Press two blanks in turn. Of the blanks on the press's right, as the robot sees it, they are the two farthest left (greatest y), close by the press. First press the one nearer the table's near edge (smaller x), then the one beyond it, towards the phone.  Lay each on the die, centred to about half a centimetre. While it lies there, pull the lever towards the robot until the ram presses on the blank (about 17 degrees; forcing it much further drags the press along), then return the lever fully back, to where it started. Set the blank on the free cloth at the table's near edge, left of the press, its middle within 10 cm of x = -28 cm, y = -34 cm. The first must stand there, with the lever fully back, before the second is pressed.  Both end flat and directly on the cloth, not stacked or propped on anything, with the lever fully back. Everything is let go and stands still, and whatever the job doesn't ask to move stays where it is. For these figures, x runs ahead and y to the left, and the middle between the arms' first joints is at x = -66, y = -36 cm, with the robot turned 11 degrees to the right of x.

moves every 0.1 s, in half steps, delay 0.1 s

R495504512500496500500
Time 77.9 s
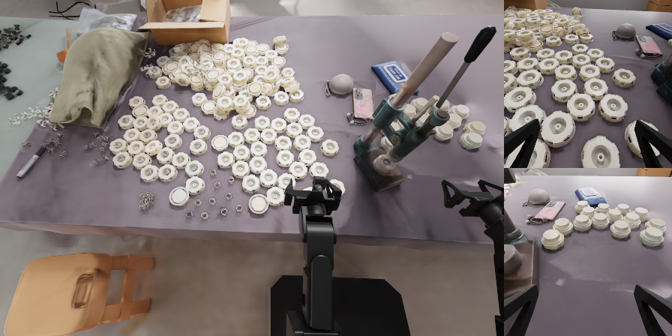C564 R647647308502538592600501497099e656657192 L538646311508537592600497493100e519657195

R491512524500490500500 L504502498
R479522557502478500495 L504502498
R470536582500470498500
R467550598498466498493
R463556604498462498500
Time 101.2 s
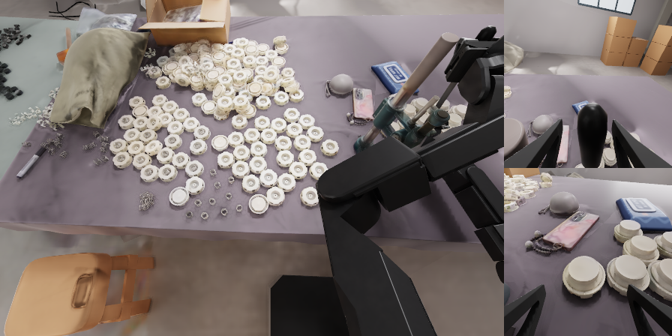C564 R632662362474534590596500528084e667637245 L616574357530512594595486471052e539597285

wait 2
R494506508494500498489
R491512518486500495489
R484516535480500493481
R480516543478500495487
R484520543484500497491
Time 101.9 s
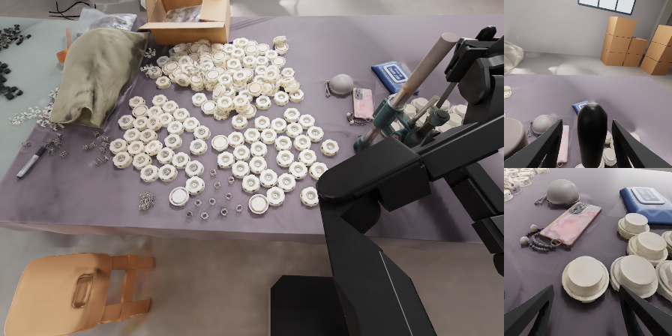C564 R630664366475544586596499528063e664634250 L616574357530512594595486471052e539597285

R490524541490502498500
R497530526492502498500
R499526516494502498500
R500518504
R502512500
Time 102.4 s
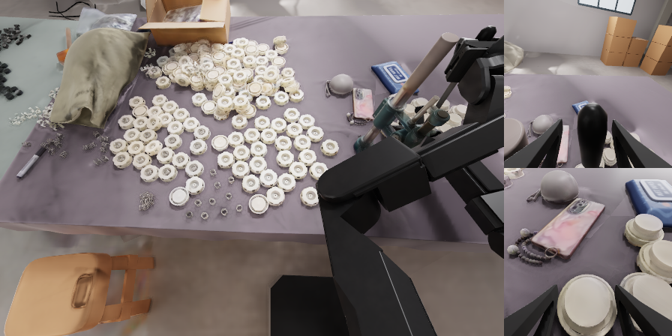C564 R628666374476549584596500528058e659626261 L616574357530512594595486471052e539597285

R500504500
hold
hold
hold
hold
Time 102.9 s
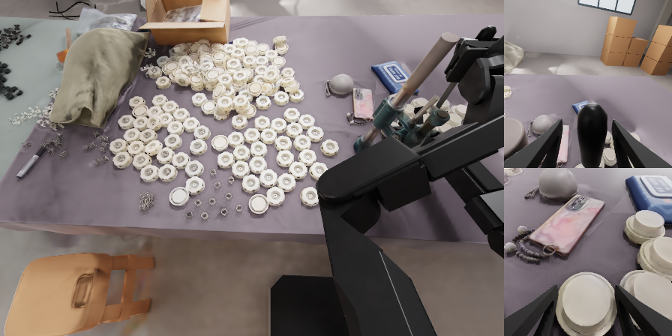C564 R628667374476550583596500527058e659626261 L616574357530512594595486471052e539597285

hold
hold
R500500500500500500460
R500502500500500500460
R498494490500500500460
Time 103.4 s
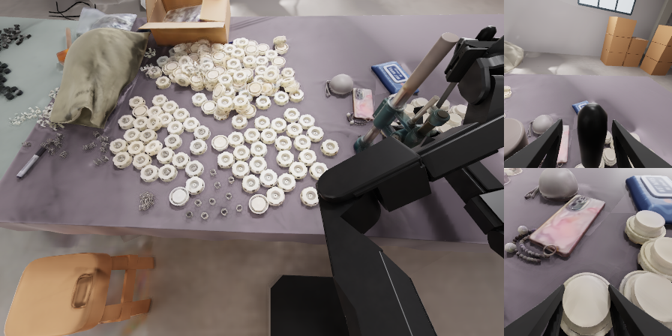C564 R628667374476550584596500528043e658626261 L616574357530512594595486471052e539597285

R497488482500500500460
R492486464504498502460
R494494448502500502460
R506504460
R513502481
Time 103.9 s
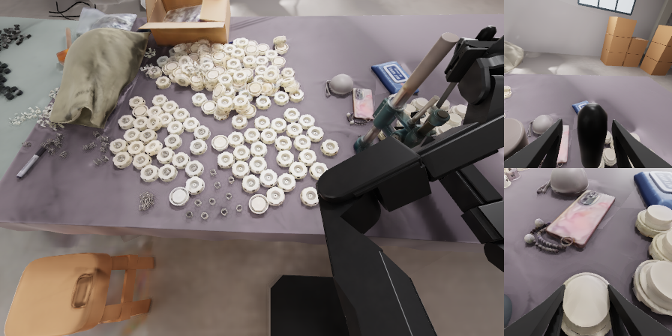C564 R623667367475551582596500529042e659631256 L616574357530512594595486471052e539597285

R518500495502502500538
R520500497502502500538
R520500497502502500534
R522502497500502500514
R520502497
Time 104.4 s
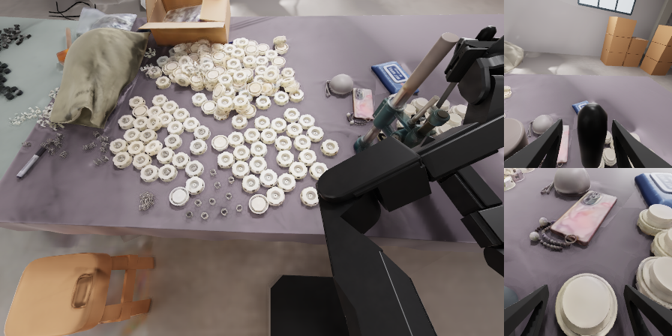C564 R623667367475550583596500529078e659633254 L616574357530512594595486471052e539597285

R522502497
R518500497
R508500498
R500500500506500502500
R498502504510500504500
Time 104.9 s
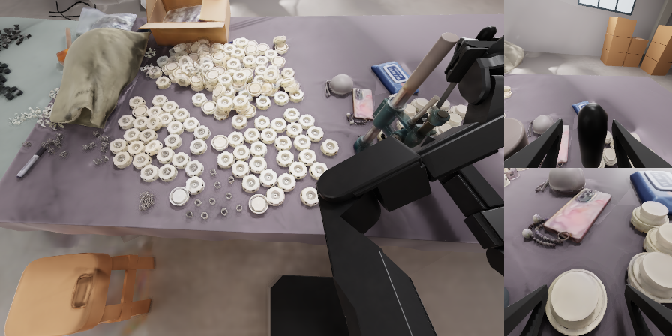C564 R626667366476549584596499528079e661633253 L616574357530512594595486471052e539597285

R500512504510500504500
R502522504510500504500
R504532502508502502500
R502534500508502502500
R498528500506500504500
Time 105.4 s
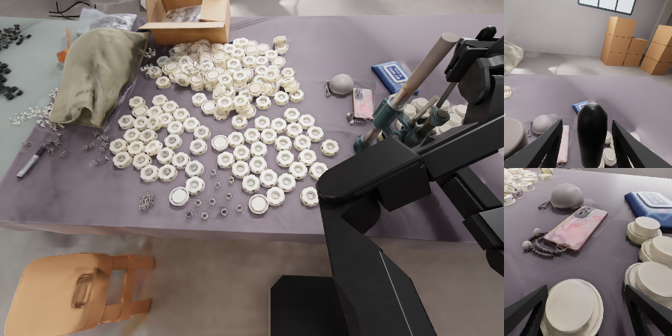C564 R627666368474536590596499528079e660633253 L616574357530512594595486471052e539597285

R494530498500500502500
R492522498
R488514499
R488514499
R488514499
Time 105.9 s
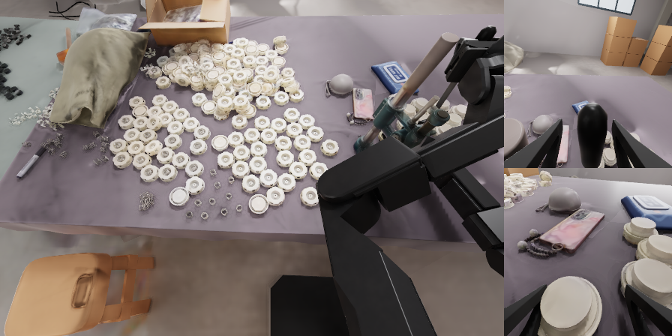C564 R628668369474532591596499527079e660633253 L616574357530512594595486471052e539597285

R488514499
R490514496
R492514496
R496512496
R498512496
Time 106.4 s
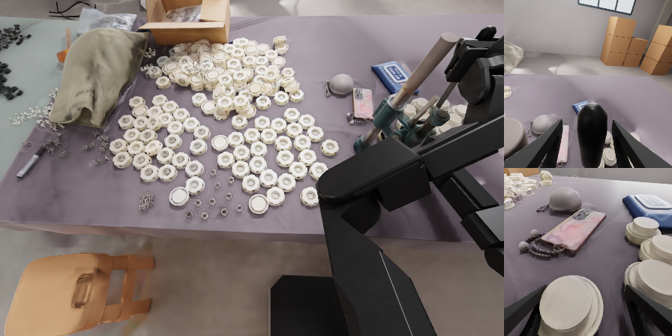C564 R627668369474532591596500527079e660633253 L616574357530512594595486471052e539597285

R500510496
R500510496
R500510496
R500510496
R500510496
R500510496
R500510496
R500510496
R500510496
R500494496
R500476496
R494474494502492500500
R492472494506484502500
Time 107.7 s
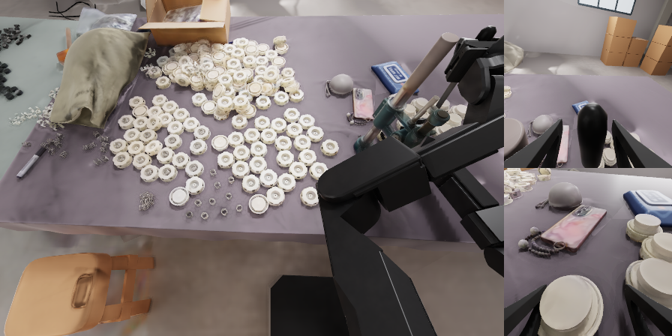C564 R626668369475536590596500527079e659633253 L616574357530512594595486471052e539596285

R498474498506480502500
R498474502506478500500
R498476506506478500506
R500478508504476500506
R502482506504478500506
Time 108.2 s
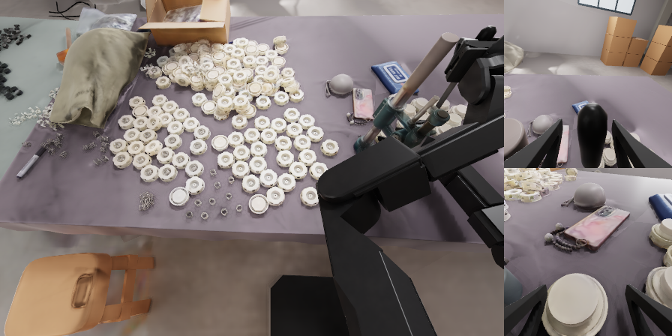C564 R622669366457535583589501546082e663630255 L616574357530512594595486471052e539596285

R504484508504480500500
R508494508504486498500
R514502509504492498500
R514502509
R513496513
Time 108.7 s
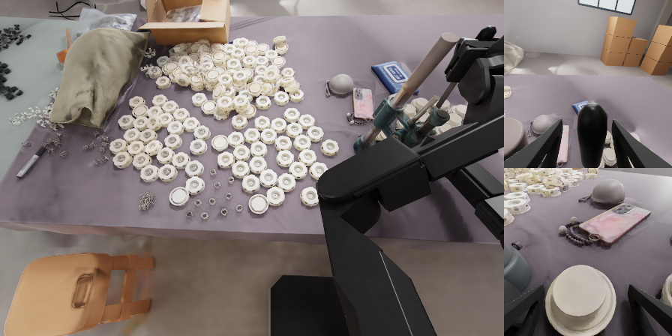C564 R621672365446535577582501557086e664624260 L616574357530512594595486471052e539596285

R505484514
R498484510
R496480510
R498480510
R498482508
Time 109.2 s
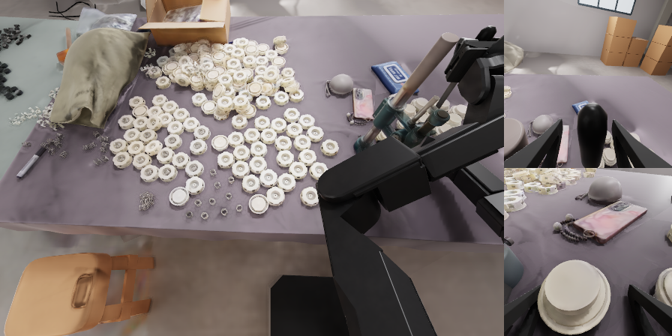C564 R623673366446535577582501557086e664622262 L616574357530512594595486471052e539596285

R498480508
R498484506
R498484506
R498484506
R500486506
R500486506
R500488506
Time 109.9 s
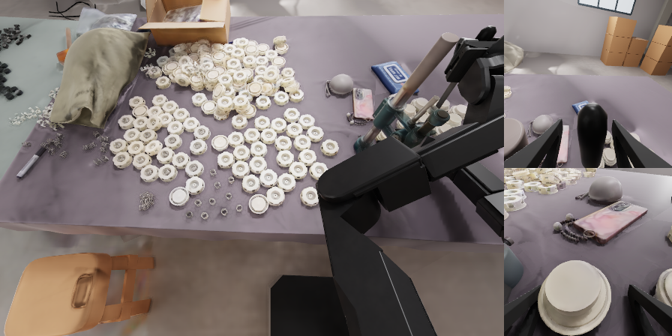C564 R623672366446535577582500557086e664622262 L616574357530512594595486471052e539596285

R500490504
R500496502
hold
hold
hold
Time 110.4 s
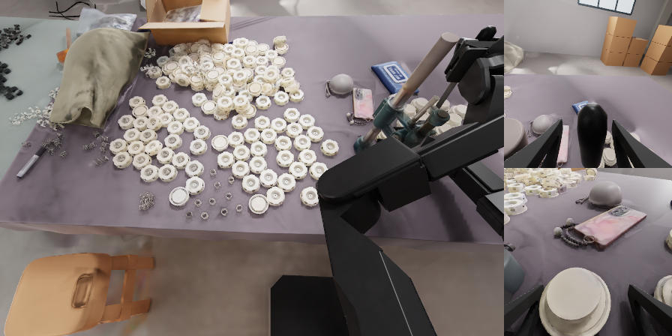C564 R622671367446534577582500558086e664622262 L616574357530512594595486471052e539596285

R502502500500500500460
R502502500500500500460
R502502500498500498460
R502502498498500498460
R500500498500500500460
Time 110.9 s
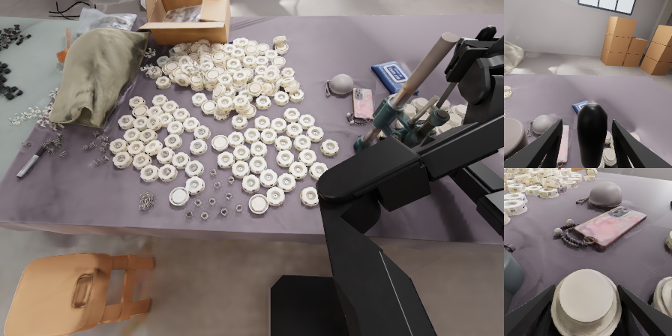C564 R622671367446534577582500558063e664622262 L616574357530512594595486471052e539596285

R500504498500500500460
R504486494
R507472488
R516442463
R529432443504504502490
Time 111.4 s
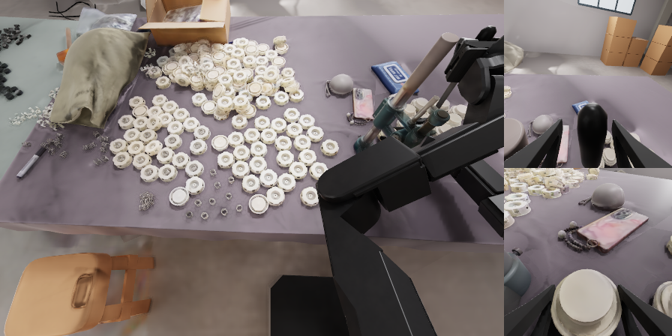C564 R622668365446537576581500558063e666625258 L616574357530512594595486471052e539596285

R530428408508504504490
R523432387510502504490
R516436371510500504490
R520440369508502502490
R502442376508504500490
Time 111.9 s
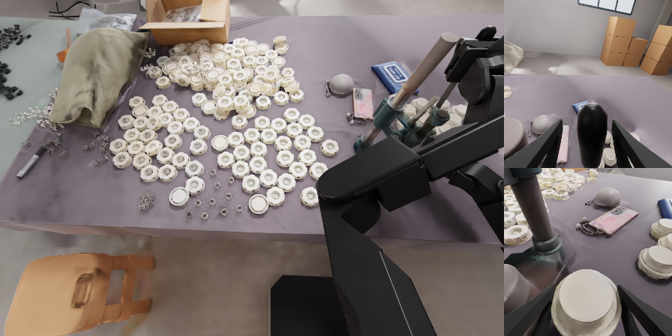C564 R628658340449537578584501555063e678639231 L616574357530512594595486471052e539596285

R480446379508504502490
R441460399506502504490
R424474418
R422484458504500504490
R425490482504500504490e443530491
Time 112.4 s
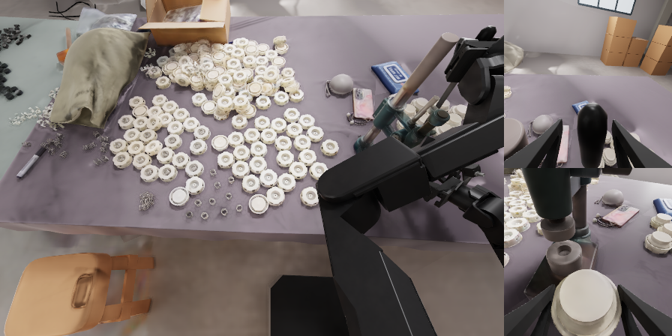C564 R622652317453536581586499550063e679647210 L616574357530512594595486471052e539596285

R454500504e456518506
R471504513
R488508511
R496508508
R496504504
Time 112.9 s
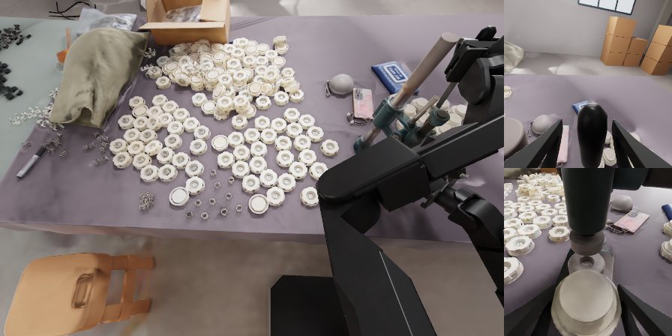C564 R614651317453534581586499550063e672650211 L616574357530512594595486471052e539596285

R496504504
R496504504
R496502502
hold
hold
hold
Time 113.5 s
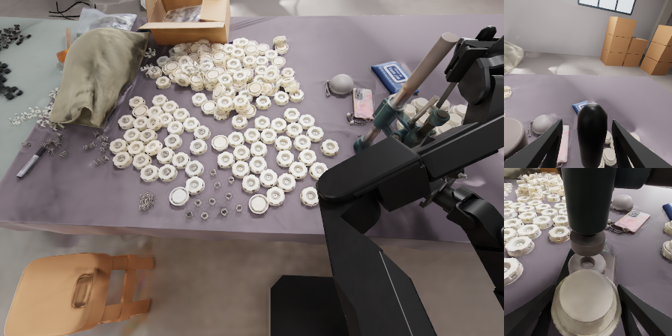C564 R613652318453534581586500550063e671650211 L616574357530512594595486471052e539596285

hold
R493502514 L504500498
R485504527 L508500496
R487506525 L508498496
R493510512 L510498498
R500516504 L508498498
R498514502 L508500498
